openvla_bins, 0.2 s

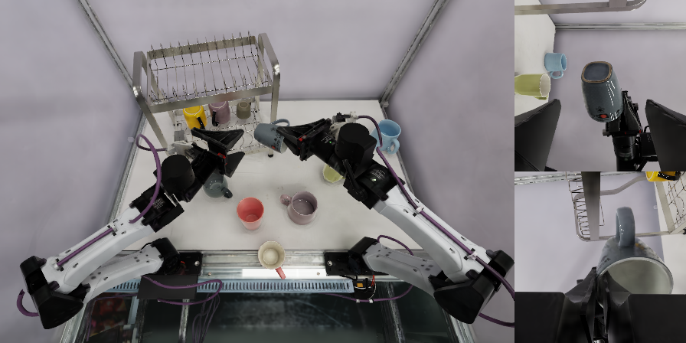R 66 -106 616, -62 -60 50, 7 59 80, 7. L -52 -73 630, 50 -74 46, 4 -51 -86, 90. Camera 848, -2 -50 -87

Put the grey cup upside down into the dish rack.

128 128 128 128 128 128 0 128 128 130 127 126 128 255
